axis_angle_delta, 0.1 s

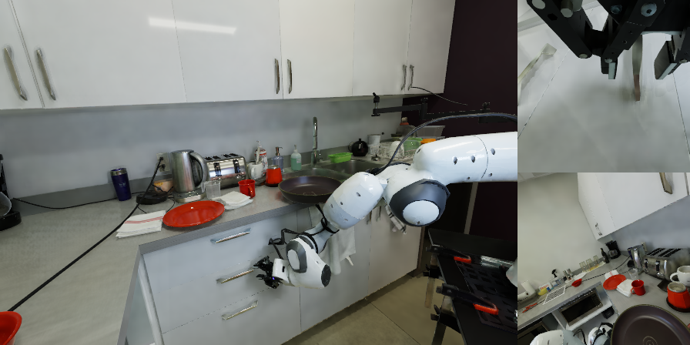R 818 48 -267, 92 -13 -37, 36 -8 93, 44. Camera 371 700 380, 51 -83 -24, -86 -50 -8

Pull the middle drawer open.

position: 1.1 -0.3 -0.2; rotation: -1.00 -0.09 0.03 1.2; gripper: 4.3
